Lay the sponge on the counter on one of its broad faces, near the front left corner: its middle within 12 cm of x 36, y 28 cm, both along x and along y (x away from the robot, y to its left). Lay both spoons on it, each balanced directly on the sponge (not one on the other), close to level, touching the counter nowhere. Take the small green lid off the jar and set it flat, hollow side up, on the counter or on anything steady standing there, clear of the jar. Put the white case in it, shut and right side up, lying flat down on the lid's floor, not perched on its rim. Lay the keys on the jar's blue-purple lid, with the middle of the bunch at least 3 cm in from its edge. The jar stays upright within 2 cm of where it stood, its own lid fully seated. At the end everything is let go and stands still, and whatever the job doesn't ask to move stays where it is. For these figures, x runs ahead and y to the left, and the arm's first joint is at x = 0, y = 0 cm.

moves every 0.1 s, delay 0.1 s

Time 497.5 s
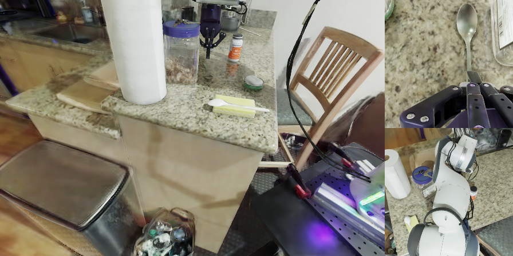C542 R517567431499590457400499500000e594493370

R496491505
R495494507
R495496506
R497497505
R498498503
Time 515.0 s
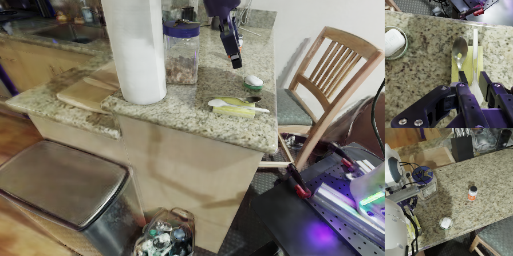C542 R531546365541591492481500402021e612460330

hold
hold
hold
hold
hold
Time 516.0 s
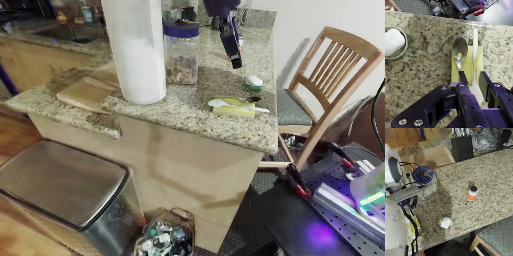C542 R531546365541591492481500402021e612460330

done
